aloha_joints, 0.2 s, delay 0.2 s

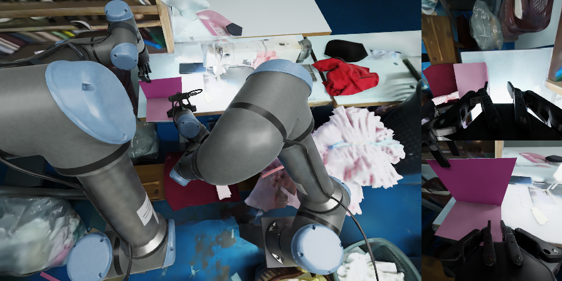R joints -34 -134 -115 19 61 29, 589 115 49, 72 20 -67, 26 -97 -2, 26. L joints -82 -120 -89 -56 90 -84, 696 251 148, 11 0 -99, 99 3 11, 50. Camera 79 -1 810, 40 -3 -92, -3 -100 2
[-1.431, -2.090, -1.547, -0.970, 1.567, -1.475, 0.57, -0.599, -2.334, -1.999, 0.337, 1.071, 0.510, 0.29]

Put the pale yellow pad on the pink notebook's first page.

[-1.431, -2.090, -1.547, -0.970, 1.567, -1.475, 0.57, -0.645, -2.235, -1.996, -0.061, 0.890, 0.951, 0.30]
